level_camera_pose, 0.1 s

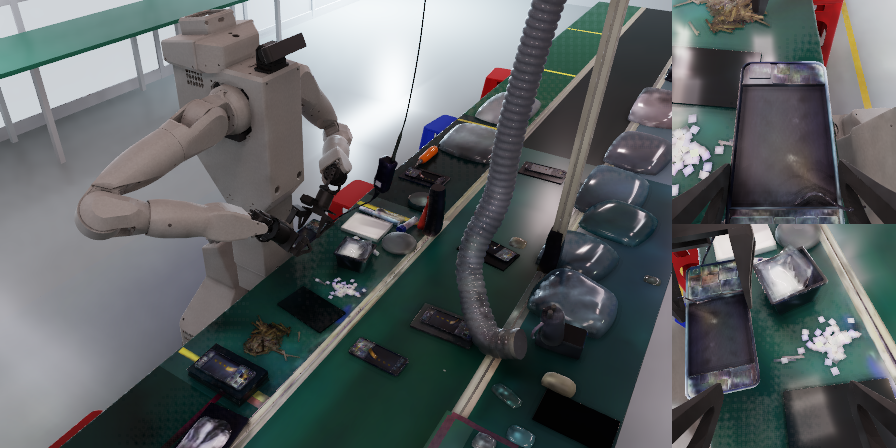R -115 1118 1526, 54 68 49, 65 3 -76, 89. L -91 1160 1656, -42 73 -54, -79 -1 61, 75. Camera 1318, 0 56 83, 100 0 0
R471779632554568549565503424089 L477790664458573446421499561075

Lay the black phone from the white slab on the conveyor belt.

R469780635550569553572502430090 L477790662460572444419500559054
